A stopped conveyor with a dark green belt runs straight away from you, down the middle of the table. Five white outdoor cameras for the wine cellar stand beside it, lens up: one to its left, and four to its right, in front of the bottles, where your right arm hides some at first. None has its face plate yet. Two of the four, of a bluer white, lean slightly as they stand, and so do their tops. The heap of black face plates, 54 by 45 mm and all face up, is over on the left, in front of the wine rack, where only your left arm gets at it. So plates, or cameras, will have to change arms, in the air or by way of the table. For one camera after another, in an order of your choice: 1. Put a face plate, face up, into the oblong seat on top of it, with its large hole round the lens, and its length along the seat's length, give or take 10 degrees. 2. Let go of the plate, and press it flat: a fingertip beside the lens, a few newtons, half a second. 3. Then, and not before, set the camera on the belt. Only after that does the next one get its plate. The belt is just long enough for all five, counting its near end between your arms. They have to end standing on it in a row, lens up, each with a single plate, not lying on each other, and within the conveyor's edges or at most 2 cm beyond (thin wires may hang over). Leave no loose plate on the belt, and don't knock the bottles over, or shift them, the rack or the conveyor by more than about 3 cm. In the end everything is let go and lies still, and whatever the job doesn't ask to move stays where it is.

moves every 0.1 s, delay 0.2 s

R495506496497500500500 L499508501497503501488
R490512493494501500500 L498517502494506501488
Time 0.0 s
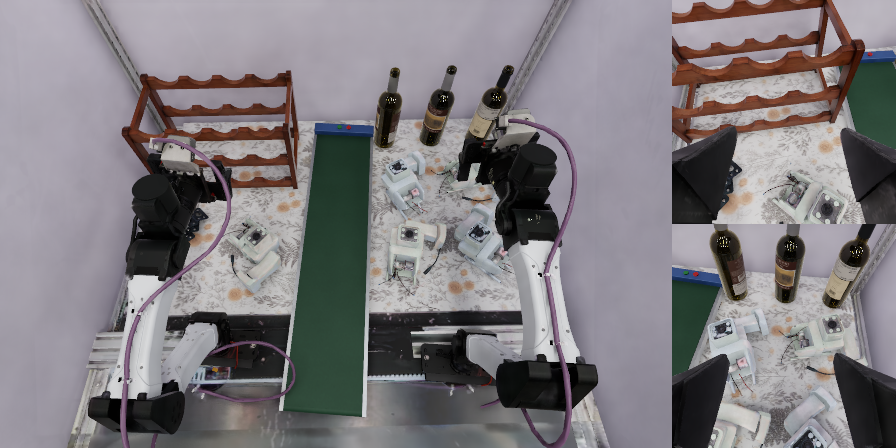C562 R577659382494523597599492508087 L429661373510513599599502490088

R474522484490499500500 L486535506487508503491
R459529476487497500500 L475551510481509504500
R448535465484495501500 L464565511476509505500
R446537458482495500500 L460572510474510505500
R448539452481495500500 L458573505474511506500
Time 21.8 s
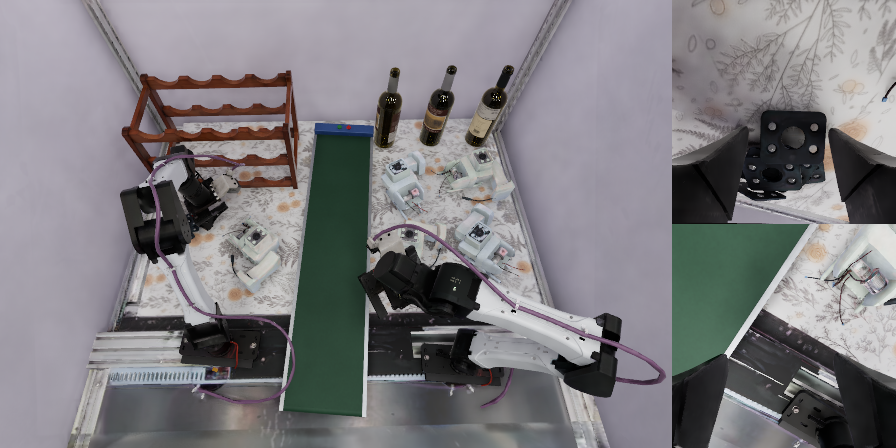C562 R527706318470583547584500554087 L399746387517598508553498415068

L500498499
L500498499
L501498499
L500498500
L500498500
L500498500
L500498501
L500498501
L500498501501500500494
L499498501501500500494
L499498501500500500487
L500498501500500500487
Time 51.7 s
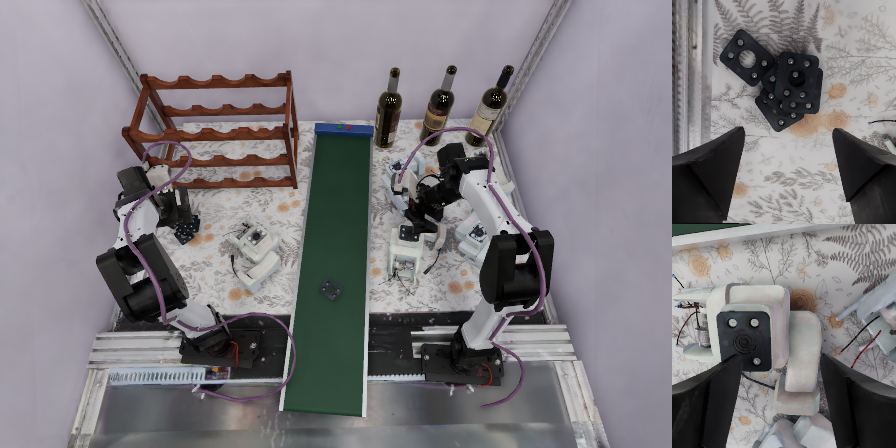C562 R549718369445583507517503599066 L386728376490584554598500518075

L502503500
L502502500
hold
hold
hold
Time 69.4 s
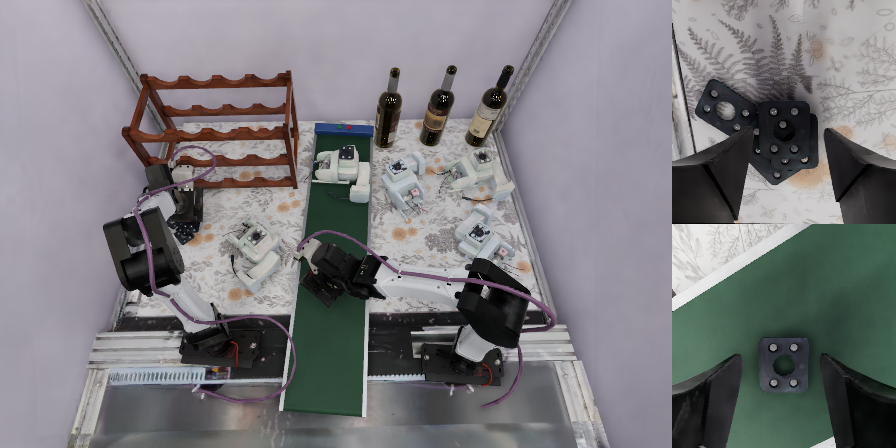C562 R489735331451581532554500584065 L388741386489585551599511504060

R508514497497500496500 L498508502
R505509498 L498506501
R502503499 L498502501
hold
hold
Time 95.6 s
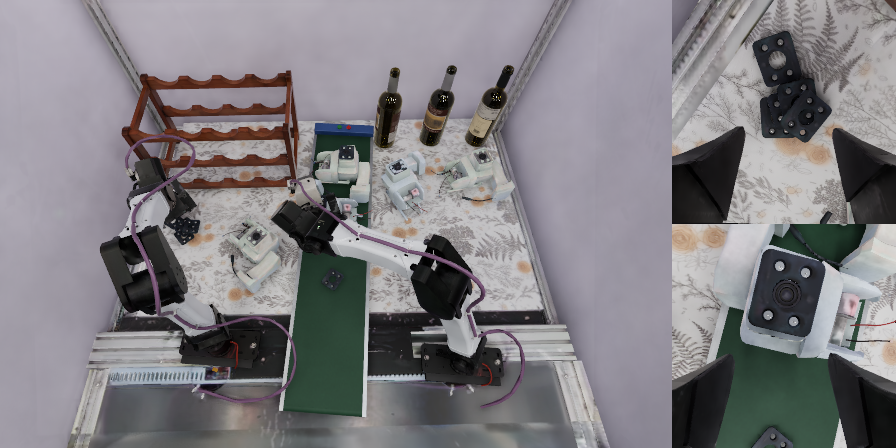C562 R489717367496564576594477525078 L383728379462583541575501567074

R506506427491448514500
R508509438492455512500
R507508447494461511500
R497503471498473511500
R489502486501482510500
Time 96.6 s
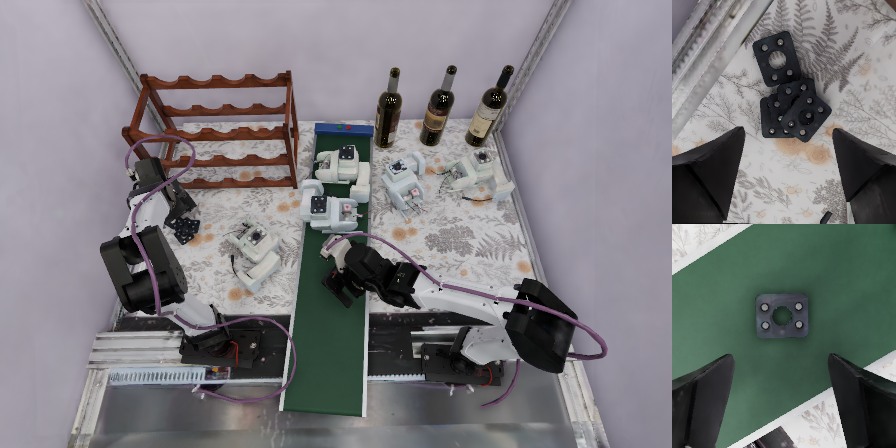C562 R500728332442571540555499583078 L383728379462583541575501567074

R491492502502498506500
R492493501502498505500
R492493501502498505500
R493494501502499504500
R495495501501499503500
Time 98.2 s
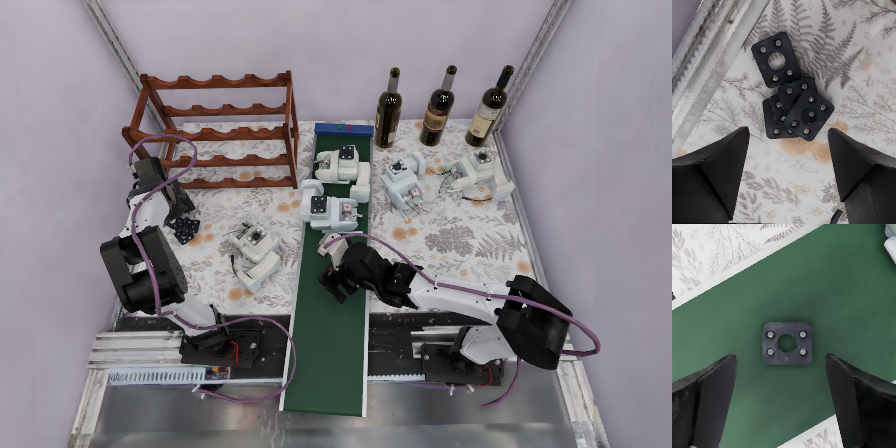C562 R494730335436565541554500584074 L383729380466583543584506554061

R494515507 L517525519489543506500
R496509505501500501500 L514522519492538505500
R499506503 L508524513495526503500
R499504503 L504528508497517501500
R500503502 L501527505499509499500
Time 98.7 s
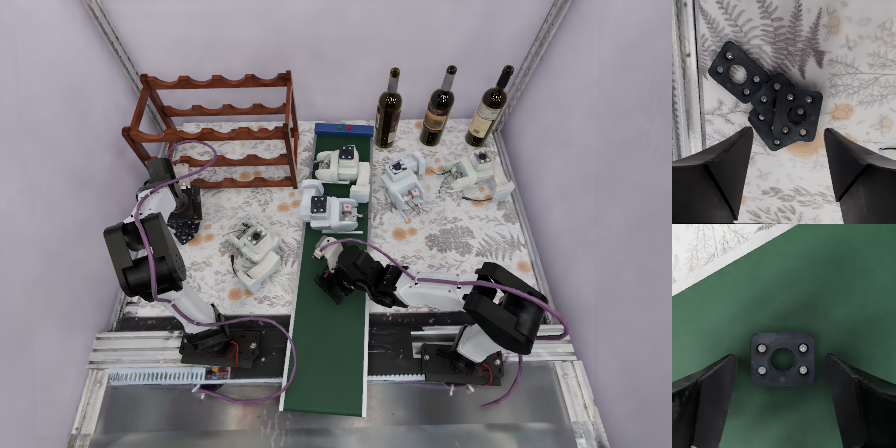C562 R493737337436565541554499584074 L388737382481589541598516511061

R500503502 L501526501498505498500
R501503502 L502521499498504497500
R501503502 L503516501499503497500
R501503502 L503513501499503497500
R500502501 L503513500499502497500
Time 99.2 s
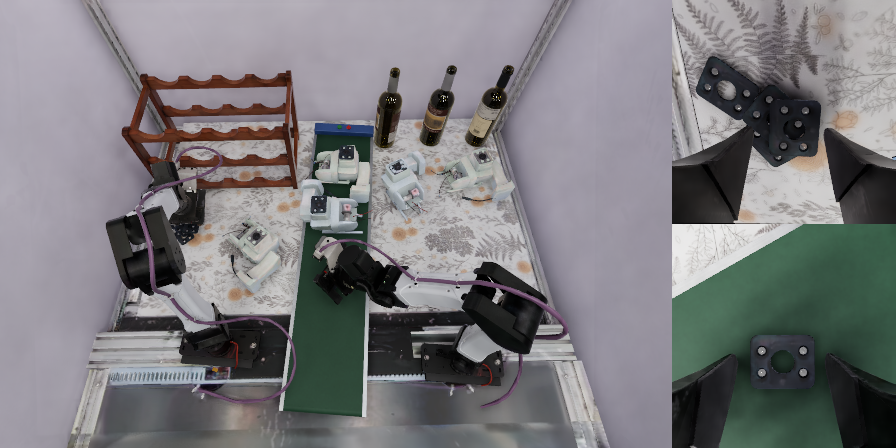C562 R493737337436565541554499584074 L388742383482589541598517505061

L503513499499502497500
L503513499499502497500
L503512499499502498500
L501508499
L500503500
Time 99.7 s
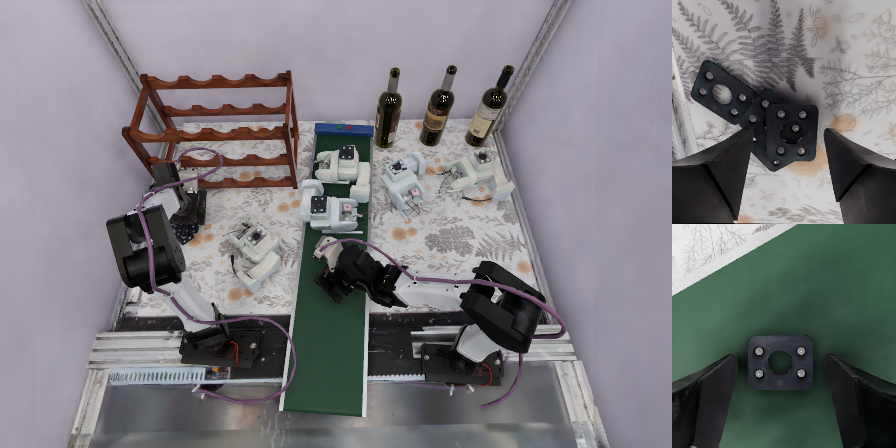C562 R493738337436565541554499584074 L389744383484590541599516504061

hold
hold
hold
hold
hold
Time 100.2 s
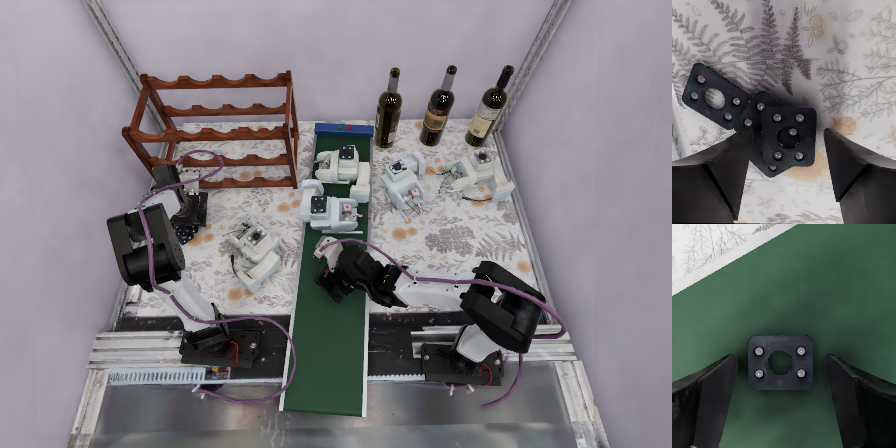C562 R493738337436565541554499584074 L389745383485590541599515503061

R500502500 L500499500500500500494
R500504500499500499500 L500499500500500500494
R500504500499500499494 L500499500500500500487
R501504500499500499494 L500499500500500500487
R501503500499501499487 L500499500500500500487
R502503500499501498487 L500499500500500500487
R503503500499501498487 L500499500500500500487
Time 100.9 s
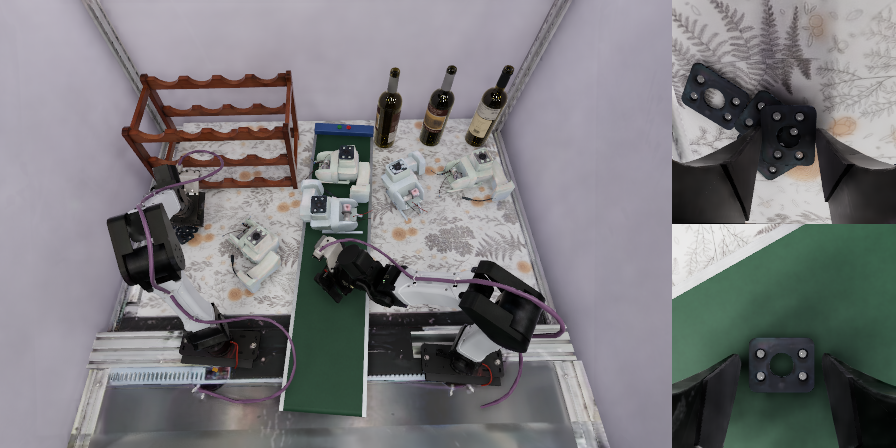C562 R492738337436565541553500585067 L389745383485590541599515503045

R503504499499501498487 L500499500500500500487
R503504499499501498487 L500499500500500500494
R503503498499501498487 L500499500500500500494
R503504498499501498487 L500499500500500500494
R503503498499501498494 L500499500500500500504
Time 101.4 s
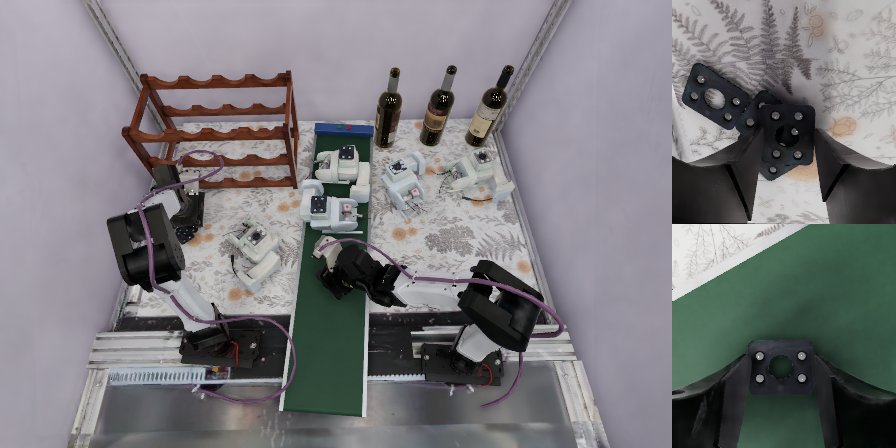C562 R492738338435564541553500585051 L389745383485590541599515503043

R504503499499501498494
R505492499498501497494 L500485499
R506481498498500497504 L501471499
R514465503498502496500 L516456498500503499500
R520450509498503496500 L531442499502506499500
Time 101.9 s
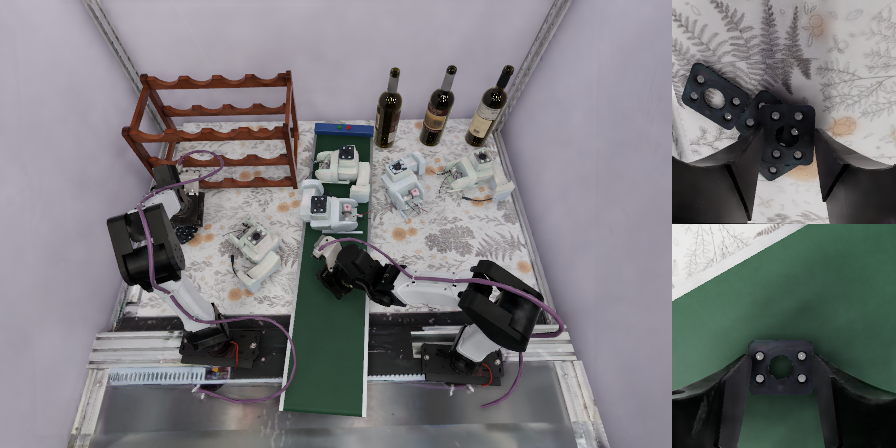C562 R492738337437567540554500584051 L389745382485591540599515502043

R530436525500506498500 L552438496503511499500
R537430537501508499500 L569441491502515498500
R545435539501509498500 L576447482501517497500
R548440536500509497500 L573451475500516496500
R547449538499508497500 L571454471501516496500
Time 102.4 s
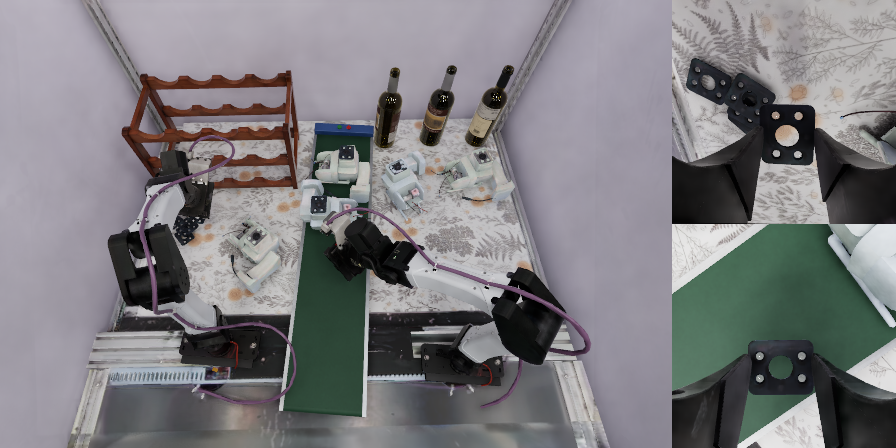C562 R504720349448571546564498576051 L406725381492589545598515487043

R546455543499508497500 L572454471502517495500
R545465552500509498500 L575465469501519495500
R543477558500509497500 L577476467500521495500
R541492561500508497500 L579488466501522494500
R540498563500507498500 L580495467502523494500
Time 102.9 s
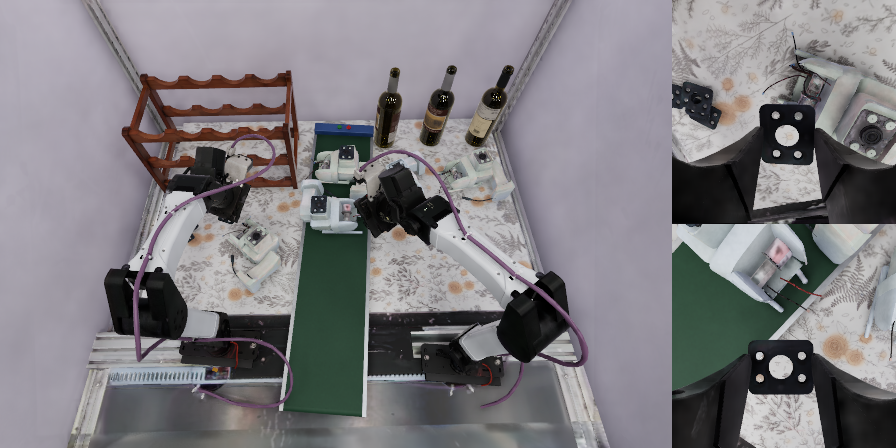C562 R522705368460574554577495564051 L431711372506588548592514463043

R540501563501507499500 L577504463501523493500
R541501563502507499500 L575511461501523493500
R536499556503505500500 L572514457501523493500
R532497549504504501500 L571514453501524492500
R518495538504502501500 L567512447501524491500
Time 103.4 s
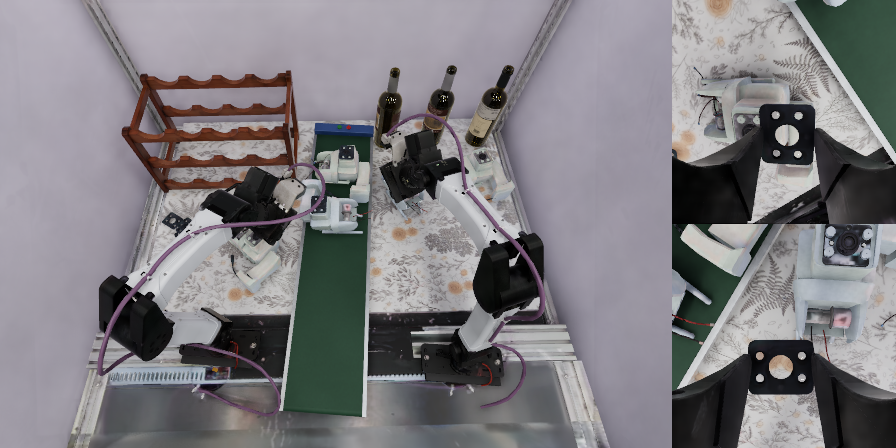C562 R544711394477581554587493548051 L464713355528587540570509430043

R507495530504500502500 L562511443501523491500
R496494522505498502500 L556511437501523491500
R493494516505497503500 L551511433500523491500
R492490511505496503500 L543511429499523491500
R492486511506496503500 L538511427498523491500
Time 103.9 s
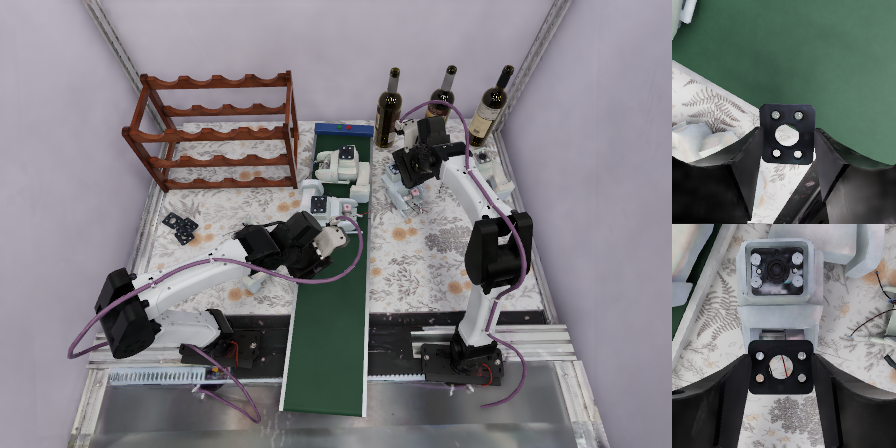C562 R550716404481582553590493543051 L486720330545586524539506408043

R492483510507496503500 L530511424498523491500
R492484509507496503500 L525511423498523491500
R493485508506497503500 L517512431498520491500
R493485508506497503500 L513512440497517491500
R493485508506497503500 L510519464498509494500
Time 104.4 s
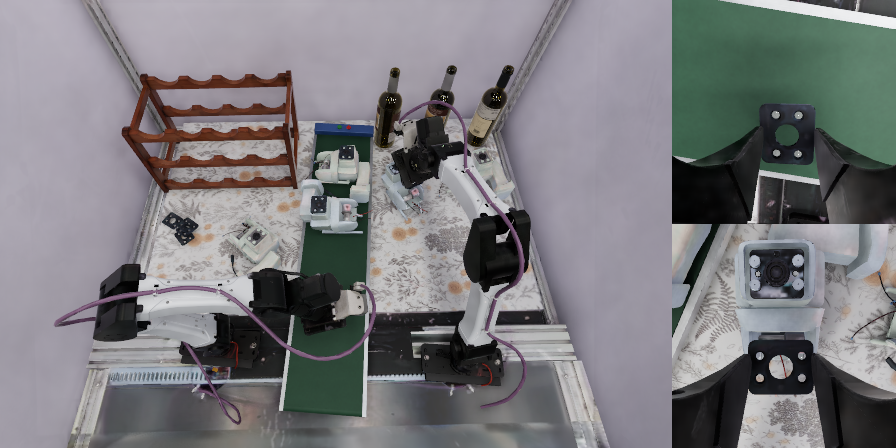C562 R550716404481582553590493544051 L494727300554584503503502400043

R495486508506498502500 L508525483498503496500
R496488507505498502500 L506523496499498498500
R498490505504499501500 L503520499499497500500
R499492503 L505510499
R500494501 L507503499499498498500
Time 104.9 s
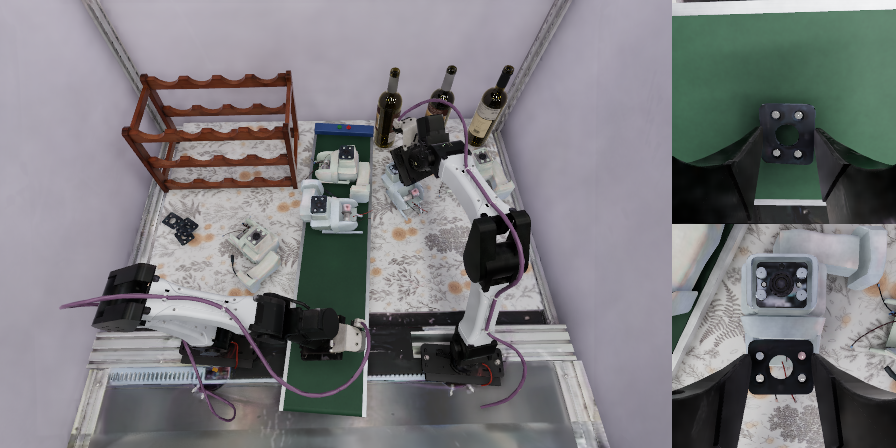C562 R548714406477580555588493546051 L493736291554584497493501400043

R501495499 L506502499499498498500
R501496499 L505502499
R501496499 L504502499
R501497499 L504502499
L503502499
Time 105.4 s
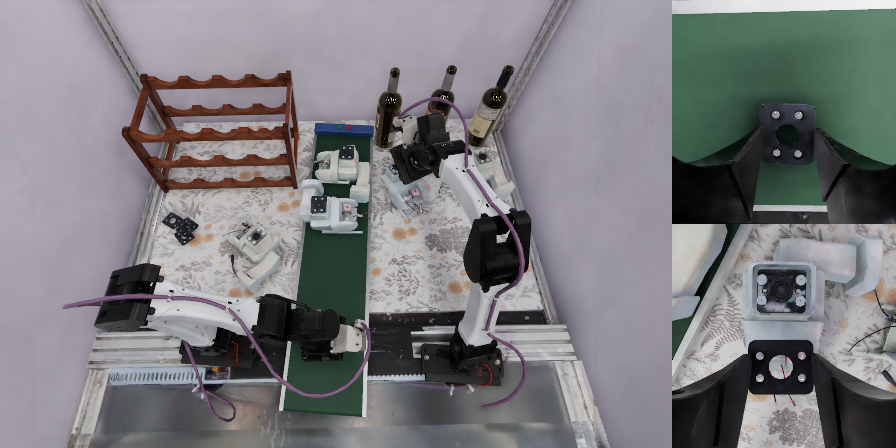C562 R548713407477579556588493546051 L494736291555584497493501400043

L502502500
hold
R500502499
R500502499
R500502499
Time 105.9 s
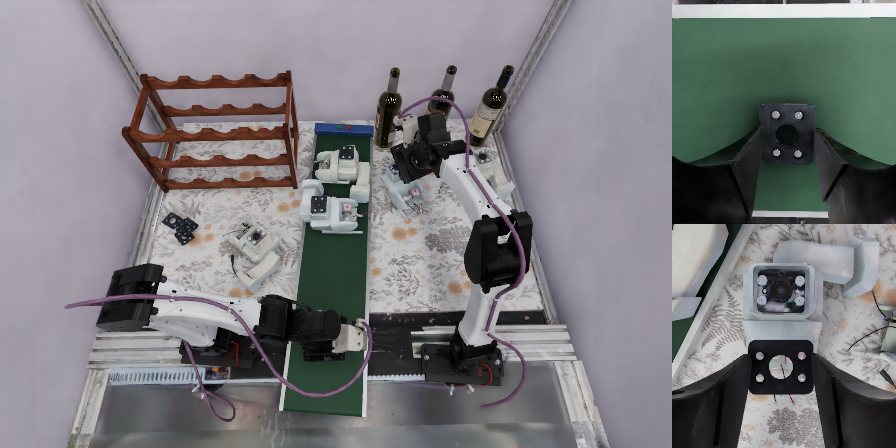C562 R548712407477579557588493546051 L495737291556583497495500400043

R501502499
R501502499
R501502499
hold
R497504506498501500500 L499503500
R494506512497502499500 L499507500
R487507529497503499500 L499506500501500500518
R482515541496503499500 L501504500501500499518
R481528536494502499500 L503499499500500499515
R483535524493502500500 L503498500
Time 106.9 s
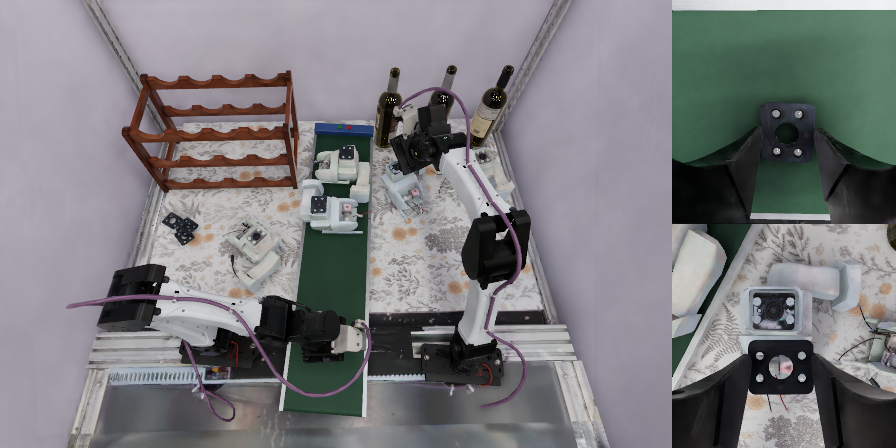C562 R546706416477575562589490545051 L494739291554584497495500400059

R491535505492502499500 L502498500
R495529499494502500500 L502498500
R496522497495502500500 L502498499
R496521497495502500500 L502498500
R496520497495502500500 L502498500
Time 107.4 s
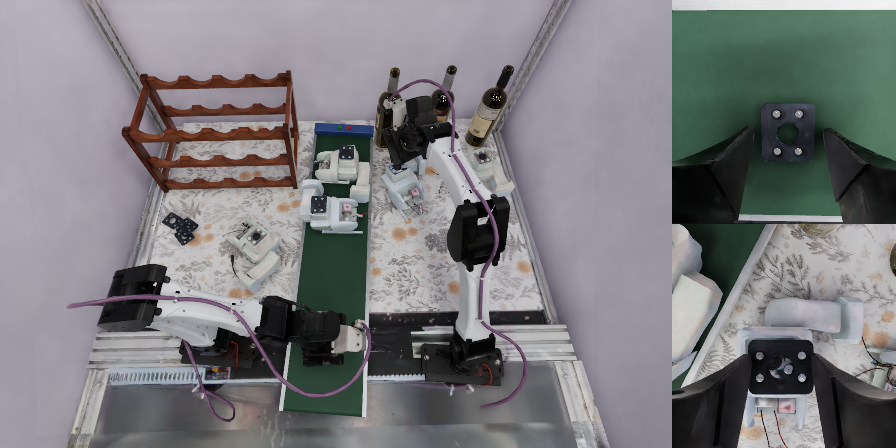C562 R543712422477577560589491545051 L494739291555584497495500400060

R496520497495502500500 L502498500
R496520497495501500500 L502498500
R496520497496501500500 L502498500
R497520497496501500500 L502498500
R497518498496501499500 L502498500
R498512500 L502498500
R500505501 L502498500
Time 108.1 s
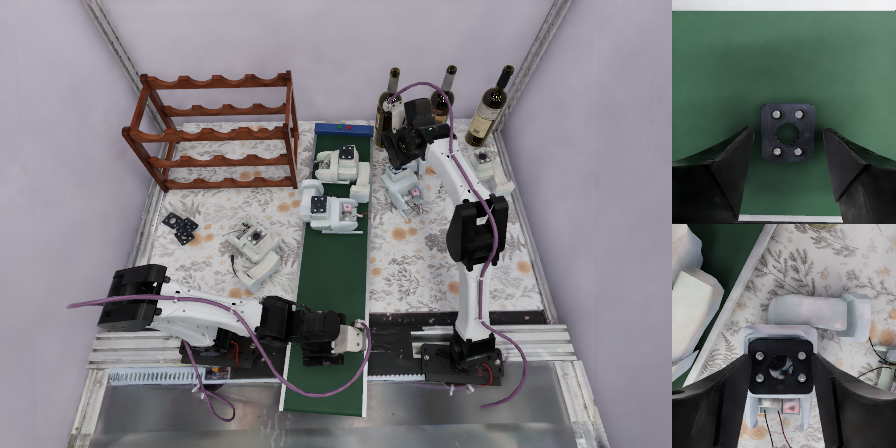C562 R542716421478579557589493545051 L495739291555584497495499400060

R501497501 L502498500
R501494501 L502498500
R501494501 L502498500
R501494501 L502498500
R501494501 L501498500
R501494501
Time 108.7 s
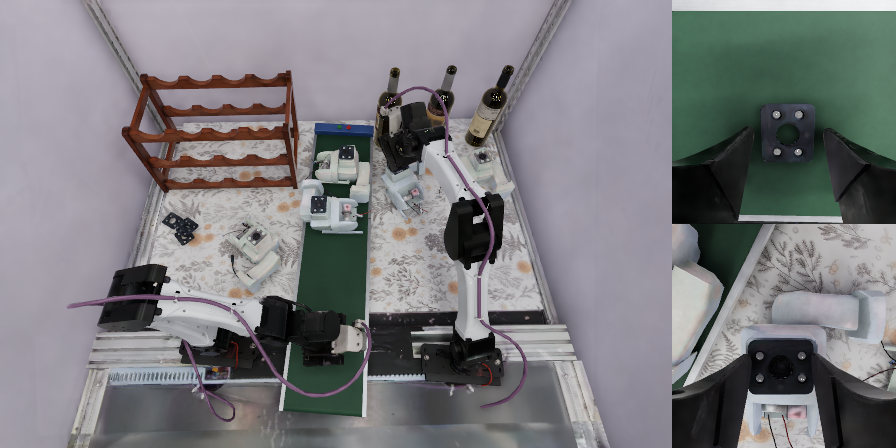C562 R542719421478580556589493545051 L495739291555583497495499400060

R501494501
R501494501
R501494501
R501495501
R501495501
R501495501
R501495501
R500495501501500501524
R500495501501500501524
R500495501501500500519
R500496501
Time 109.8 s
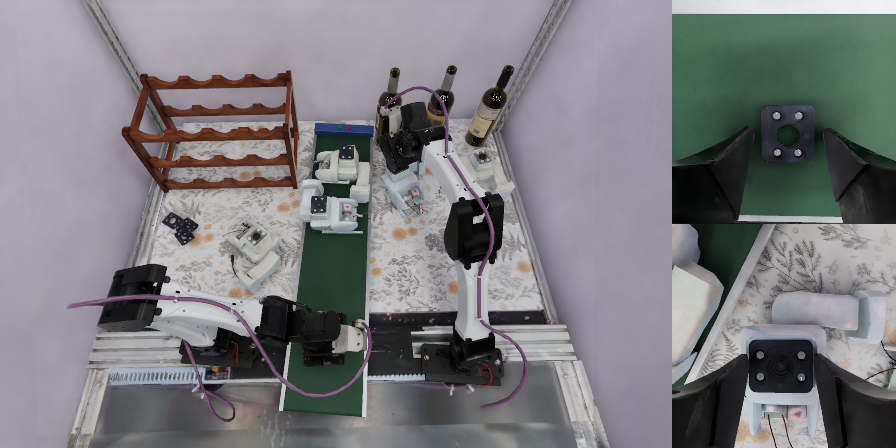C562 R541719421478580556589493545073 L495738291555583497495499400060

R500497500
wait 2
R500495500
R499490501498500500500
R492486499500501500500
R487489495500501500500
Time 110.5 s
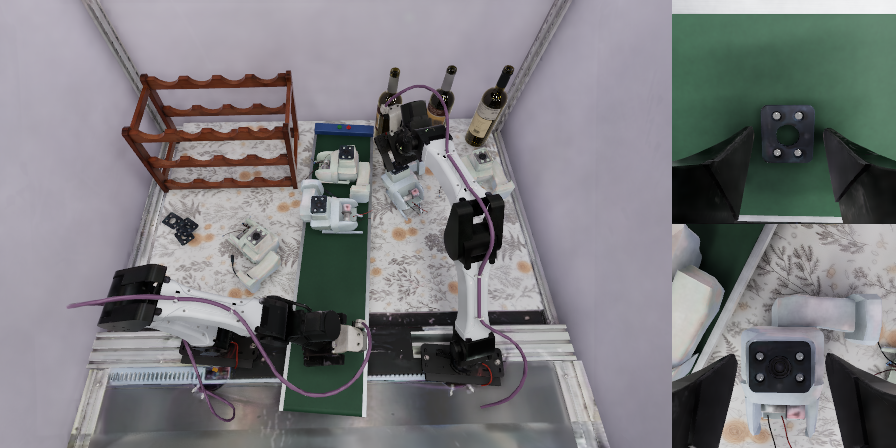C562 R541715422478579558589492544074 L495738291555583497495499400060

R484513485497501500500
R480524480496500500500
R485527480495499500500
R491522488497499500500
R496515496
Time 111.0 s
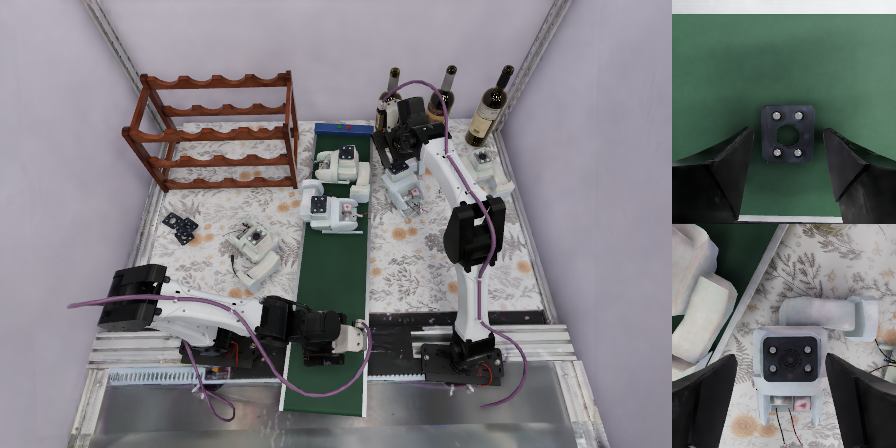C562 R537714418478579558589492545074 L495738291555583497495499400060

R498512497
R498509498
R498508498
R498508498
R498509497
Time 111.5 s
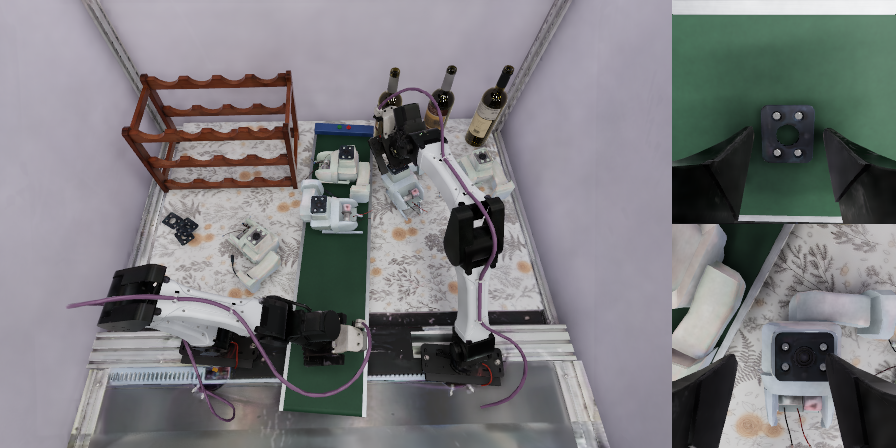C562 R537715418478578558589492545074 L495738291555583497495500400060

R498509497
R498506498
R498502499
R497500500
R498501500
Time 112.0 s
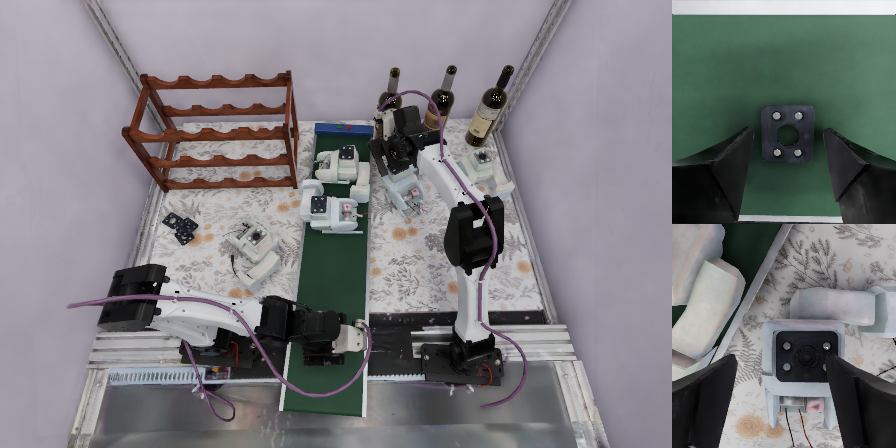C562 R537717417478579557589493545074 L495738291555583497495500400060

R498501499
hold
hold
hold
hold
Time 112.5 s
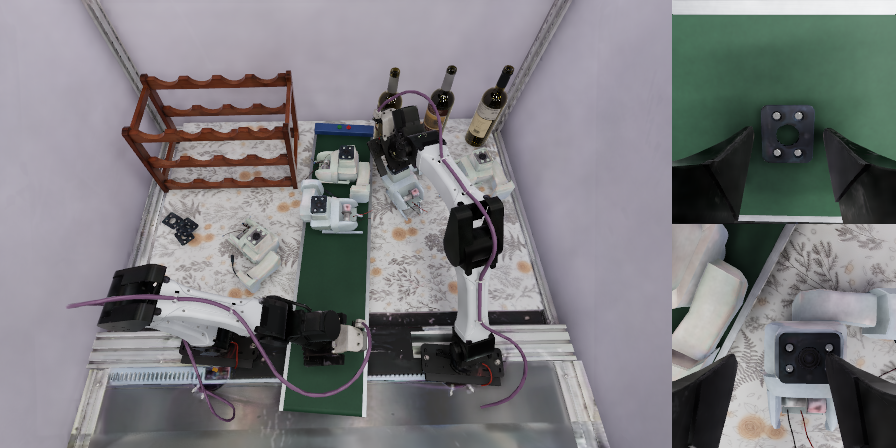C562 R536717417477579557589493545074 L495738291555583497495500400060

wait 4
R501504498498501500500 L499488500
R502508496 L499475500
R508525488491502498500 L500464511500495499515
R514540481484503497500 L501460523500490498515
R515543478482503497500 L495470546500479500511
R515549474480503496500 L489481565500470502500
R513549474480502496500 L480487576500464503500
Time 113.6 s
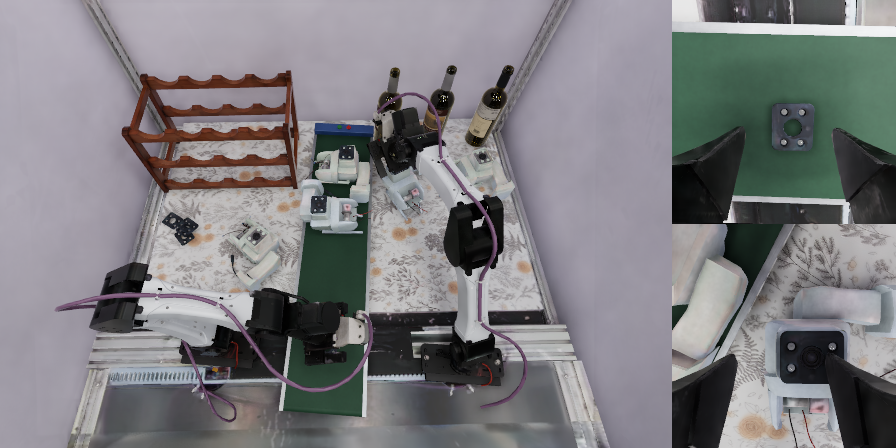C562 R536718417478579557589493545074 L497727294559581499500500400074

R513549474480503496500 L475487579499462503500
R513549474480503496500 L468484577499461502500
R513548474480503496500 L464482574499461501500
R513548474480503496500 L456483569499461501500
R513548474480503496500 L450484565499461501500
